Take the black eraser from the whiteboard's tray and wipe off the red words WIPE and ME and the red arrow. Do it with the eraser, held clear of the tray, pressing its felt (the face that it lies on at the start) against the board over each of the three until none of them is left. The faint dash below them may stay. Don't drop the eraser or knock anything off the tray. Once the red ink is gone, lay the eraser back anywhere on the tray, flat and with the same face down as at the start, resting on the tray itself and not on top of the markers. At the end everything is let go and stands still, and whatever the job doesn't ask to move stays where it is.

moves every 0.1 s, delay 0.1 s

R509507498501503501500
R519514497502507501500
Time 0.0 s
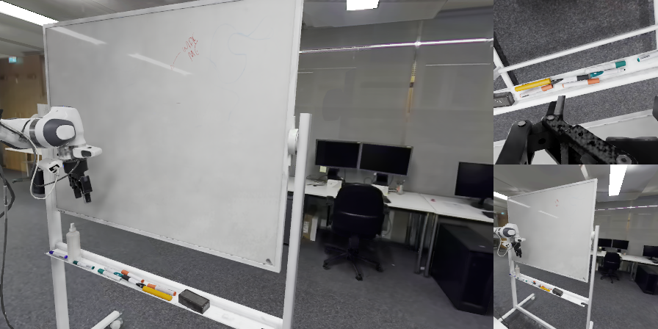C510 R351587479509599507422502562088e337516354

R537527494504513502500
R551536491505518503500
R563545487506523504500
R567548484507526504500
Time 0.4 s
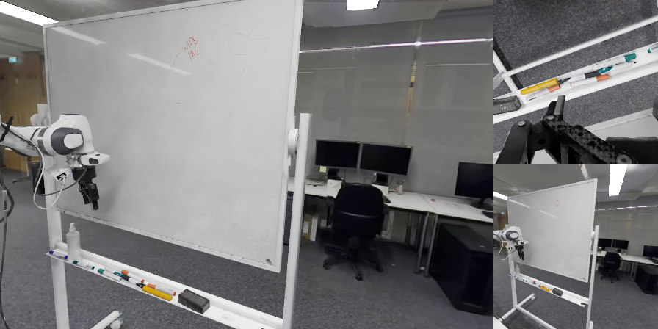C510 R364596478508599509431499572088e337516354

R568550483508527505500
R567551483509527505500
R567551484509527505500
R567552485508528505500
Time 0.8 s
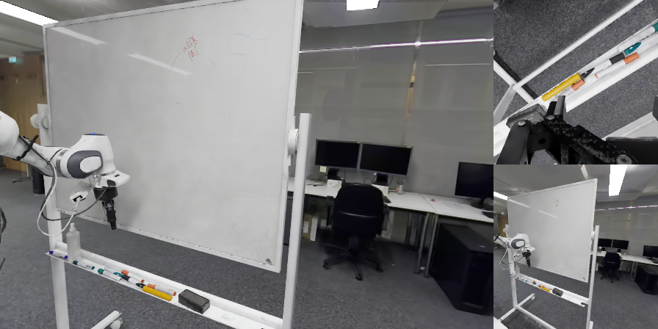C510 R383609474507599513449492585088e339515356

R567552487508528505500
R568552488508528505500
R569553489508527506500
R570553489508527506500
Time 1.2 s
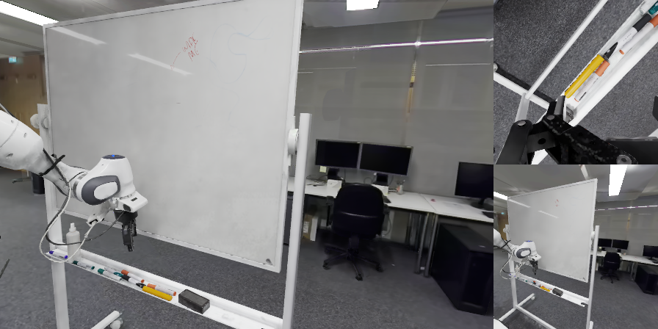C510 R403624469508598519473483595088e344515362

R570553490507528506500
R571553490507528505500
R571553491507527505500
R573553493507527505500
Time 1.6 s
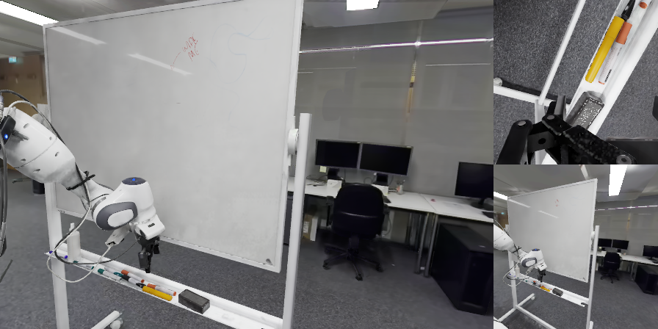C510 R423640464508597524500476597088e355516373

R572551494507525504500
R572550495506523504500
R562542497505519503500
R553534499504515503500
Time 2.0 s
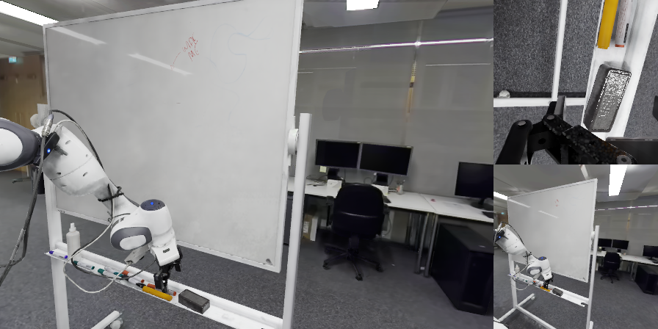C510 R442655461511595528526470592088e368521385

R535521503503509501500
R521510505503505500500
R510502506502502500500
R505498506
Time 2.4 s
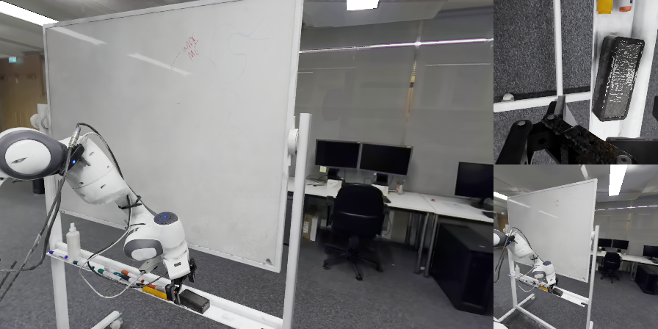C510 R452662460512595528536469588088e376525391

R504497504
R503497503
R502498502
hold
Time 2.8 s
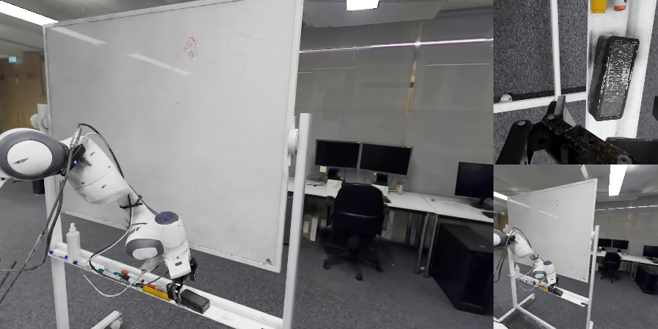C510 R453662461513595529537468587088e377526392

hold
hold
hold
hold
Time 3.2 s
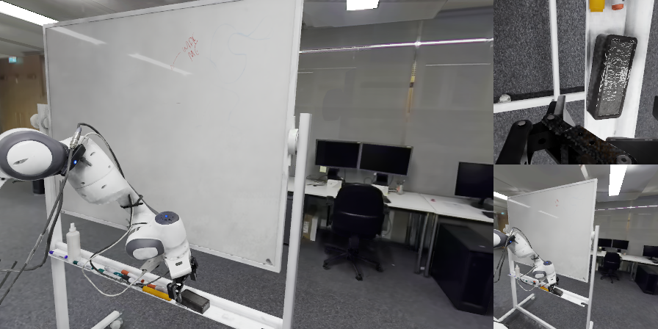C510 R453661461513595530536468587088e377526392

hold
R502508505499501501485
R505515510499503501485
R509524518497504502487
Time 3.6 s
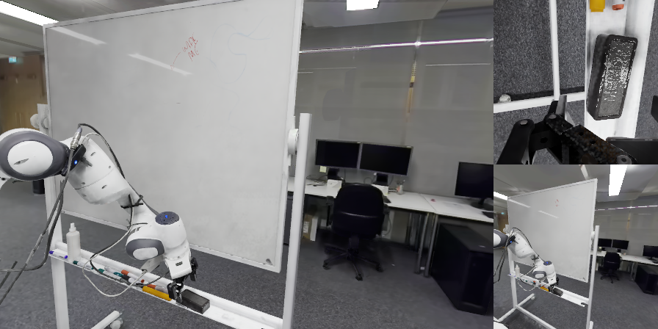C510 R454662461512595530536468587081e377526393

R511531524496506502500
R511532526496505502500
R511531524495504502500
R509528516496503501500
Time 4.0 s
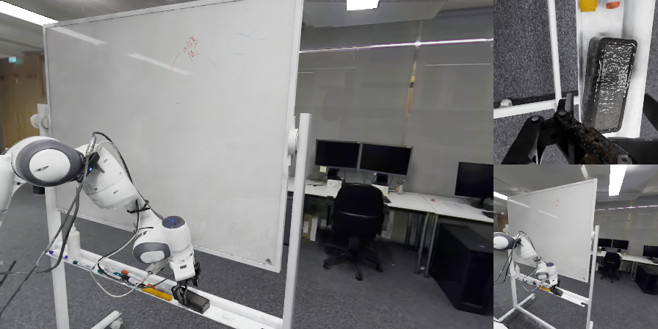C510 R455669467511595528540470587072e382531398

R508525509496502501500
R506520503496502501500
R504516500496502500500
R503510500497502500500
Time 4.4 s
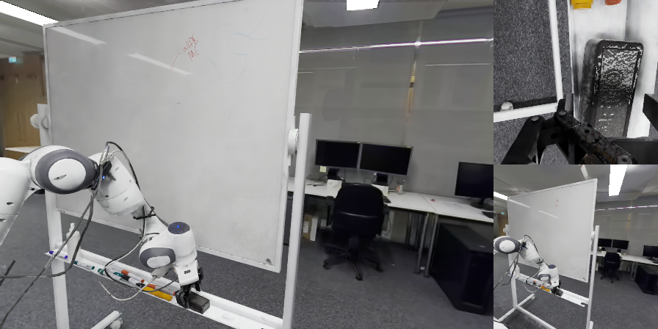C510 R457677470510596526541473587072e385537404

R502505500497501499500
hold
hold
hold
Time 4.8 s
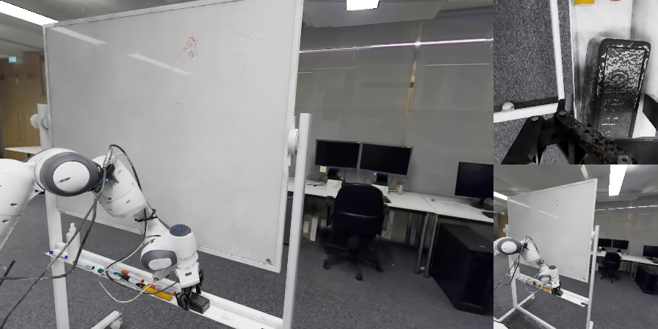C510 R457679470509596525541474587072e387538405

hold
hold
hold
hold
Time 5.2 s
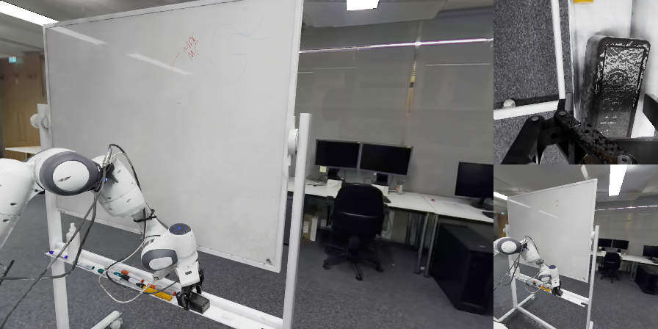C510 R458679470511597523541475588072e386538405

R499500499500501501460
R499500498500501501460
R499500499500500501460
R499500499500500501460
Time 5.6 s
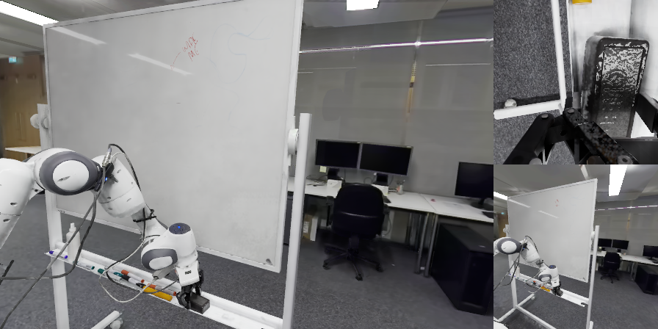C510 R458679470511597523542475587057e386538406

R499500499500500501460
R498501499500500501460
R498501499500500501460
R498501499500500501460
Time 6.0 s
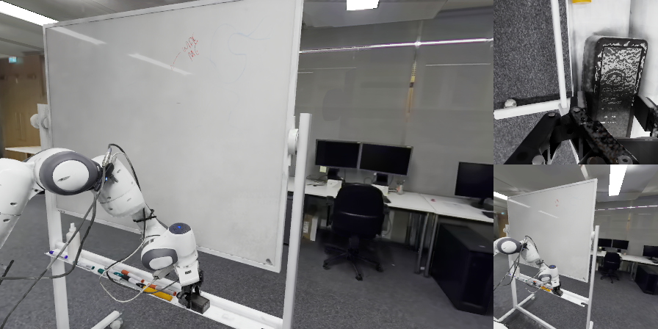C510 R458678470511597523542475587051e386538406

R498501499
hold
hold
hold
R498495498
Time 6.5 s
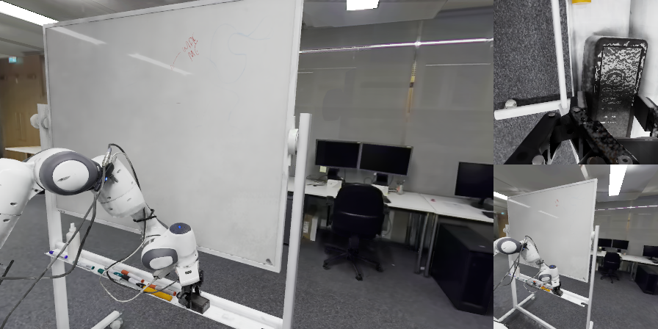C510 R458678470511597523542475587051e386538405

R498490497
R496476492501498499490
R494463487501497498490
R491444479504496496490
R487429472506495495490
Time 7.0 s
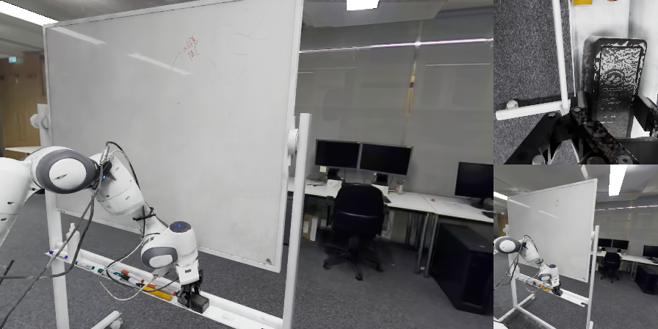C510 R457674469510597523542475587050e383534401

R482416468509495493490
R478408468511496493490
R476402475515497492490
R475400482517497492490
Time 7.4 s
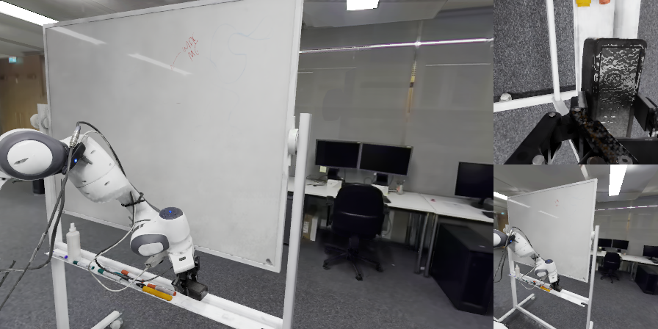C510 R456656462514594530539467586050e374525390

R477400489519498491490
R479401494519498491490
R481402497520498490490
R482403498520498490490
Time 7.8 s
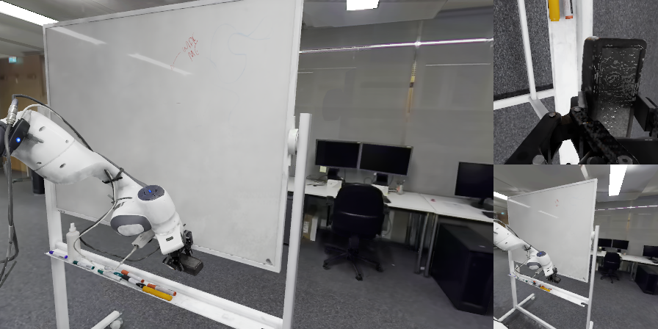C510 R451629461520587546536450579050e359516374

R483403498520499489490
R483404499520499490490
R483405500521499490490
R483405500521499490490
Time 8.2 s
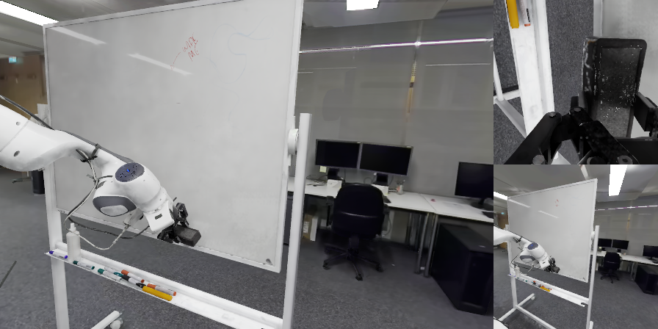C510 R448601462527575561531433568050e345515359

R485406501521499490490
R486407503521499490490
R487407505521499490490
R490405507521499490490
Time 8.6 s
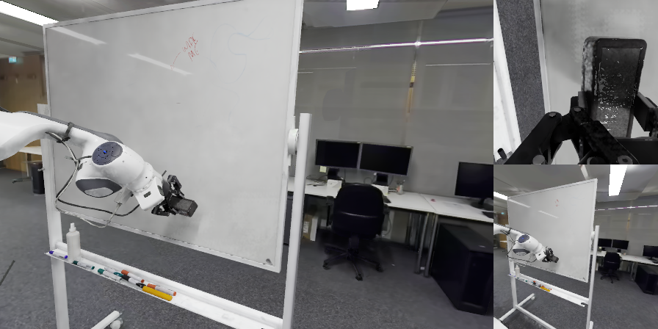C510 R444575464532559574524419554050e336517348

R493404508521500490490
R496404508521501490490
R498404508521501490490
R498405508521502490490
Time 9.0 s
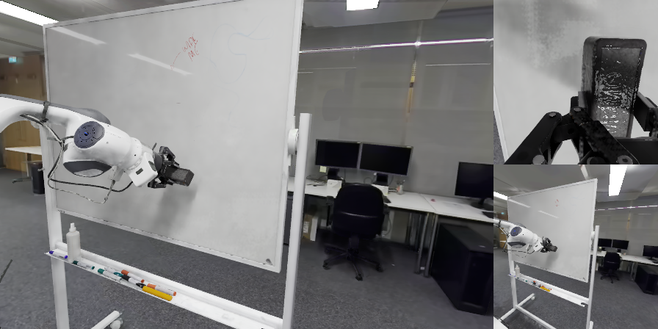C510 R440549467534541584517409537050e332519339

R500405509521502490490
R501406509521502490490
R502407512521502490490
R504408515521503490490
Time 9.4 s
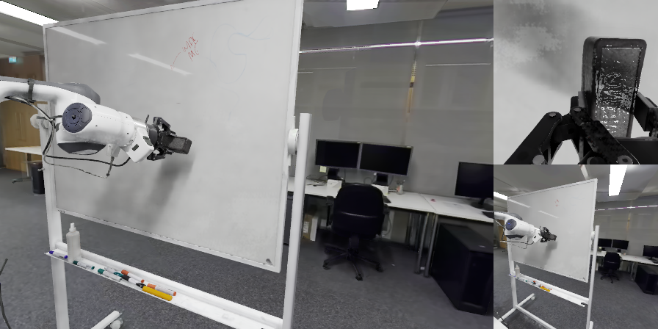C510 R437522471536521591509402519050e335520335

R506409518520503491490
R509411521519504491490
R513415523518504492490
R515418525516505493490
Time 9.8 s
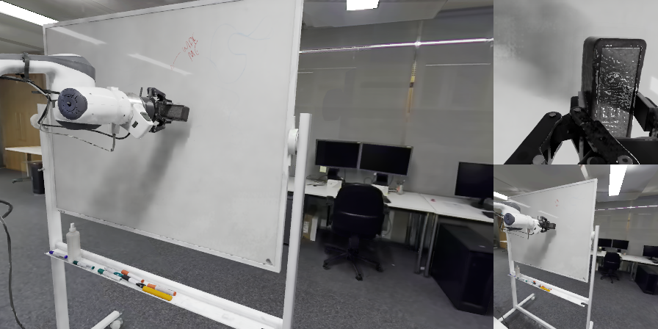C510 R434492475535495593500400495050e342519336

R518427526513505495490
R519435526510506496490
R519450523506506497490
R519462520504506498490
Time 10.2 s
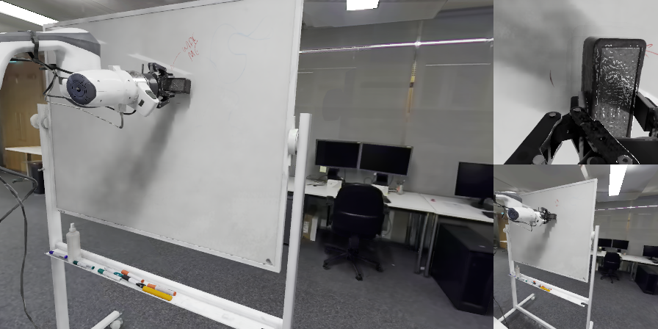C510 R435471482534482592494402483050e347517344

R517477514503505500490
R514488508502505501490
R513495504501505502490
R511498501501505502490
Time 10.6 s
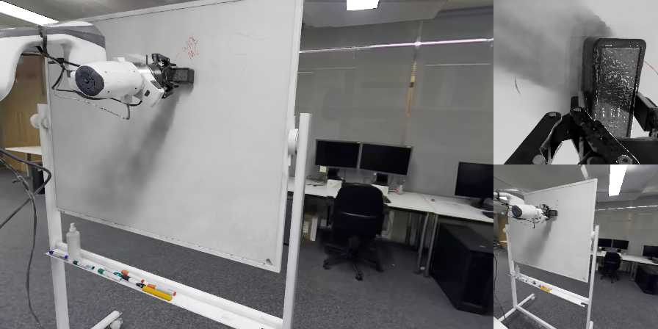C510 R437466485535480592492402482050e348516349

R511499499501504502490
R510499499501504502490
R508500500500503502490
R505500501
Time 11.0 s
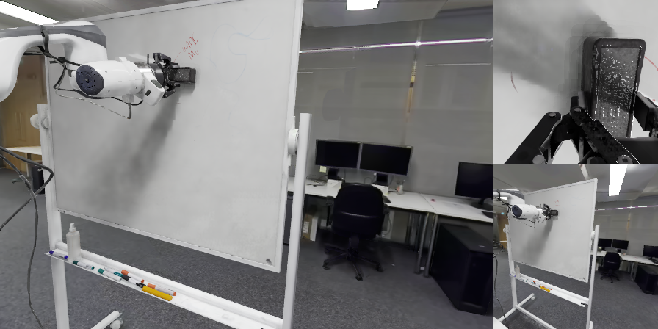C510 R438466485537480591493402481050e349515350

R503500501
hold
hold
hold
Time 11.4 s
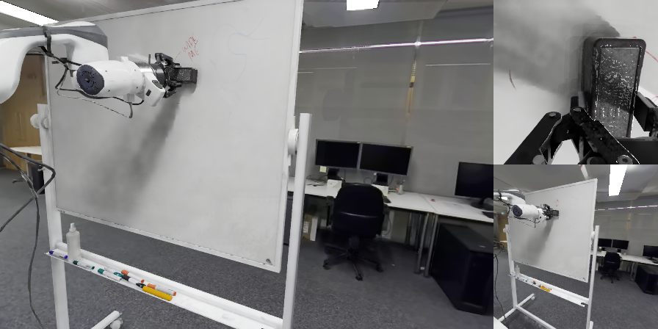C510 R440466485539480590494402481050e349515351

hold
hold
hold
hold
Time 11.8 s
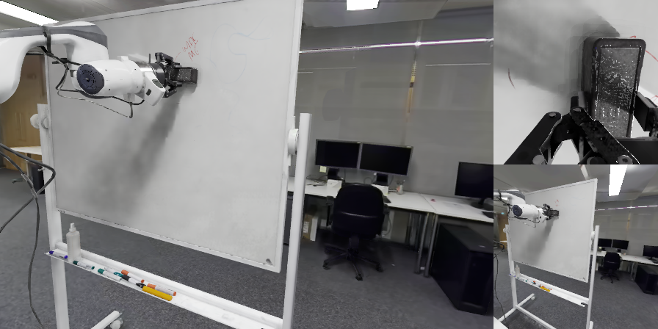C510 R440465485539480590493402481050e349515351

R499501501
R500501503
R496494506
R492487510
R485473514
R480463517500499499490
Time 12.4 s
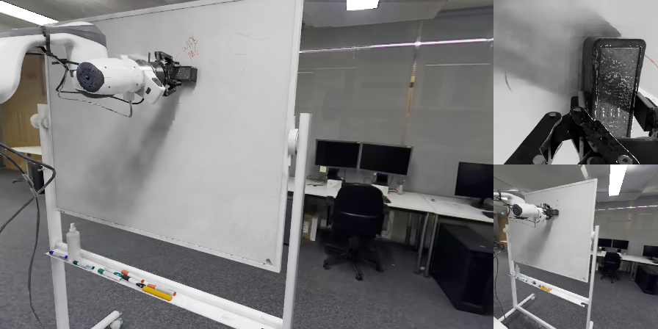C510 R438463487537481591493402482050e349515353

R484454517
R491451515
R500448513
R506447512
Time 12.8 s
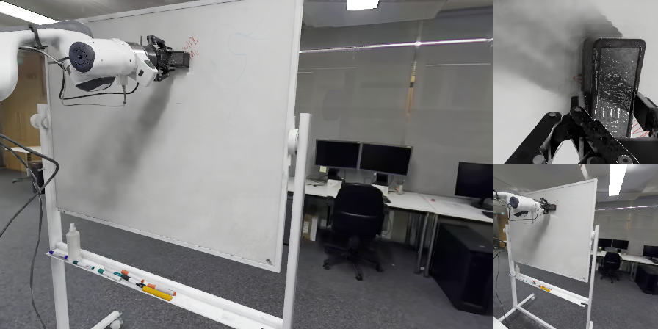C510 R431448490537480591492402482050e348515358

R514447510499500501490
R519447508
R528456504498500501490
R535464501
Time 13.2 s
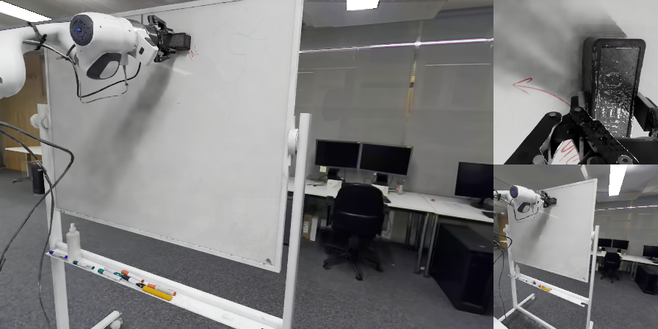C510 R433434491538481591492402482050e350515366

R539486498498500501490
R541505498497499501490
R533526500
R525541504
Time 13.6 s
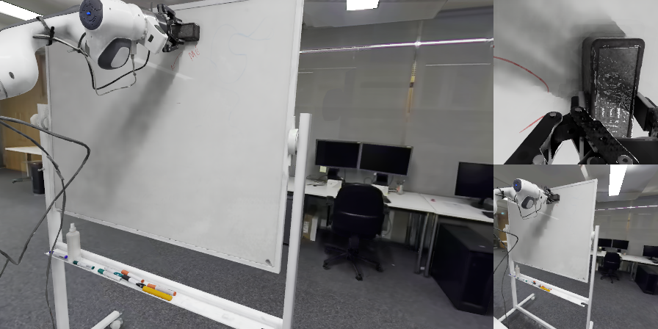C510 R441430489538482591493402483049e354515370

R517540507
R511551508497500500490
R507560508496500500490
R504560507496500501490
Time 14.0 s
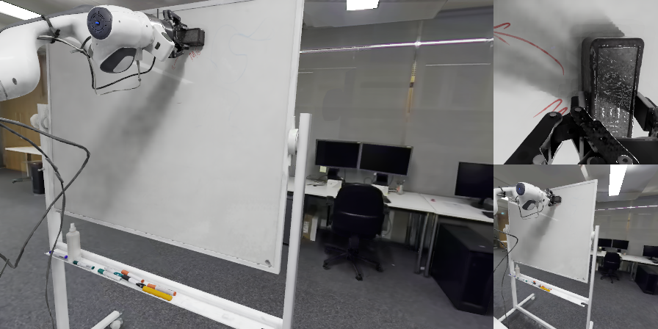C510 R445435488538480590493402481049e354515369

R502567507495499501490
R499571506494499501490e487499476
R499573508494498501490e488499477
R500573510494498501490e488499478
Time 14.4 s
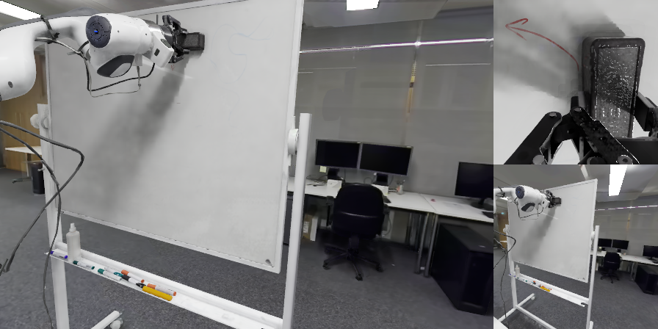C510 R445439487539480590493402481050e352515366

R499569511494498501490e490499481
R500570513494498501490e491499483
R498569509494499500490
R496560509494499500490
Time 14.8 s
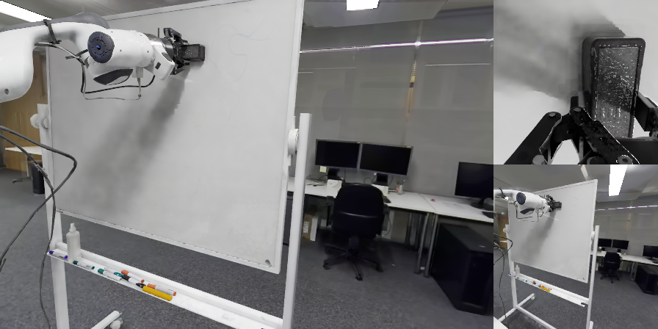C510 R446448487539480590494402481050e350515363

R496556508495498500490
R496551508495498500490
R497546510496498500490e498500491
R497549510496498500490
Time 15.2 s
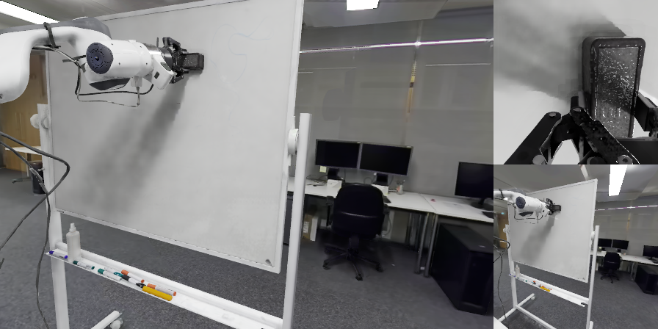C510 R445455486539481590494402482050e349515360

R498544510496499500490
R498538510496499500490
R498536511496499500490
R498535511496499500490
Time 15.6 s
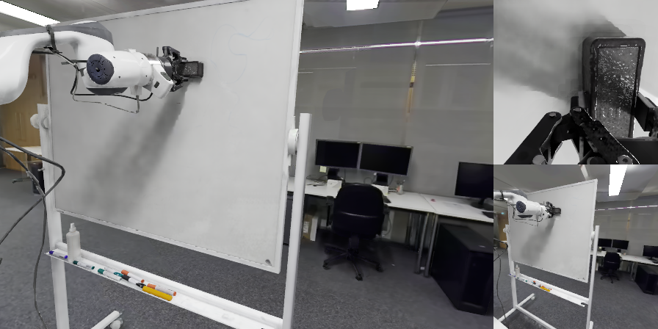C510 R445461486538482591494402483050e348515357

R498534511496499500490
R499531511496499500490
R499528510497499500490
R499526511497499500490
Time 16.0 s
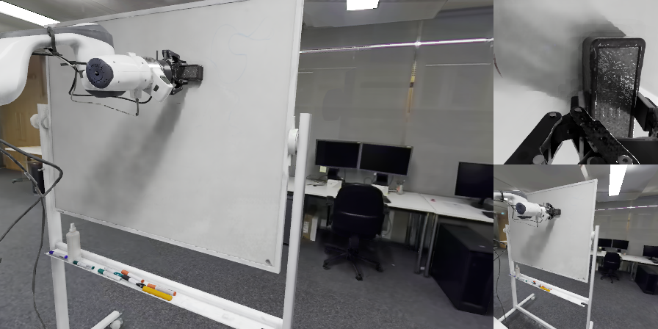C510 R445464486538482591494402483050e348515356

R499525511497499500490
R500500500500500500490
hold
R500500499
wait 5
R497506495
R495510489
R493528479496500501490
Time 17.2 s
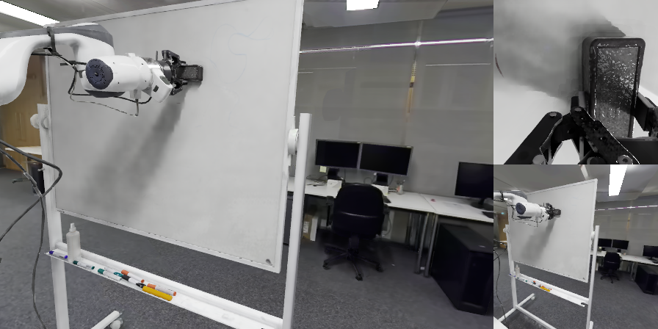C510 R445464486538482591494402483049e348515356

R491544471493500502490
R490564465489499504490
R489578461486499505490
R488588461483498506490
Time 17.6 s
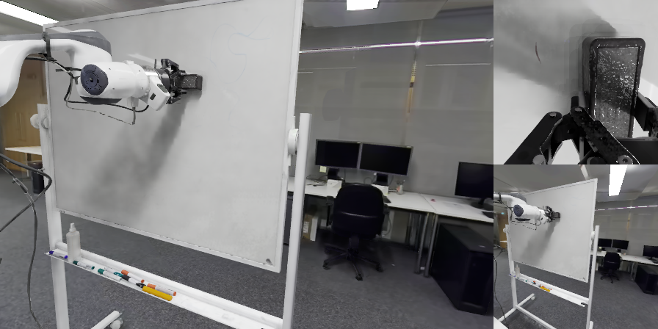C510 R445475481540489591496401490049e345516350

R486593462482497507490
R486596467482496508490
R487596471482497508490
R488596476482497508490
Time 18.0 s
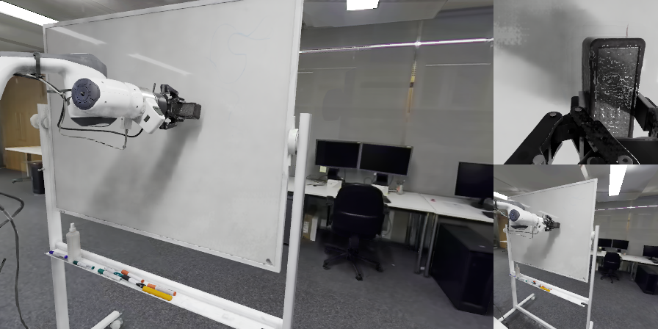C510 R445500473540508591503400507049e339518342

R490595480481498508490
R492594482482498508490
R494592483482498508490
R495591483482499508490
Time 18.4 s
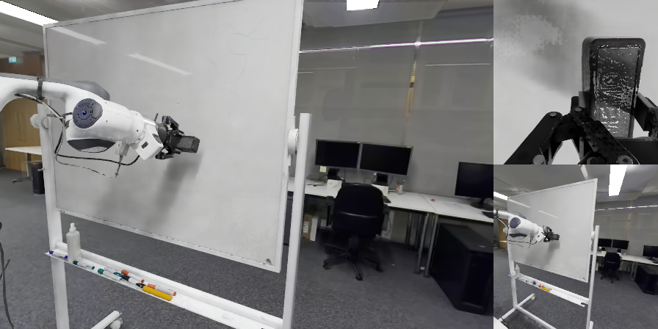C510 R445528468537528589511404526049e334519340

R497590483482499507490
R498590484482499507490
R500590486482499508490
R502591487482499508490
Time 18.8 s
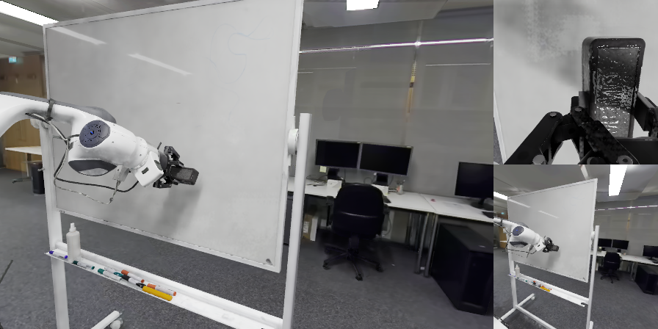C510 R445558464533548581518412545049e334518343

R503590487482500508490
R504590489482500508490
R505590490481500508490
R507589492481500508490
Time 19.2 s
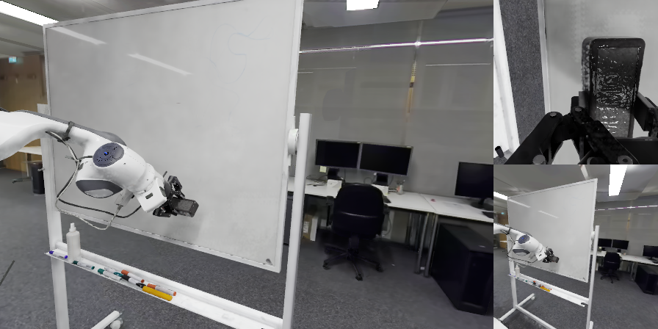C510 R446582461529563572524422558049e337517349

R508589493481500508490
R510589494482500508490
R511590494482501507490
R513589495482501507490
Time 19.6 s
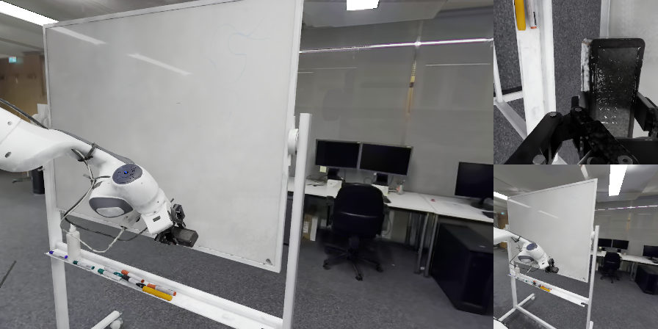C510 R447612459522579557530439574049e348515362

R514589497482501507490
R516586501483501506490
R518584504484501506490
R520578512487501505490
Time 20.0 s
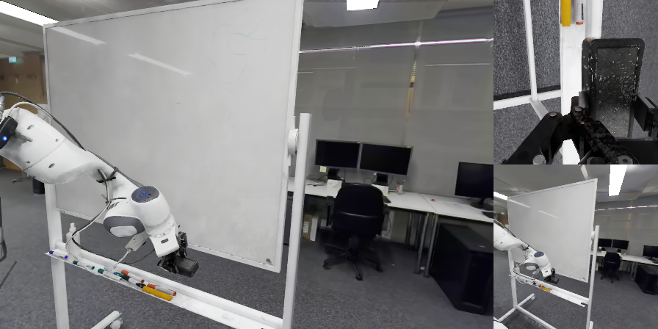C510 R448635457517589543533454583049e359517374

R521572520489501504490
R522565527491501504490
R521562532492501503490
R520555532493501503490
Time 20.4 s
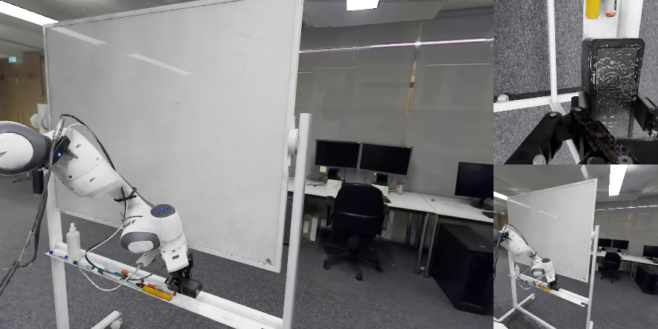C510 R452658462511595530535468588049e374524390

R519549529493501503490
R517539522494501502490
R515532516494501502490
R510525510496500502490
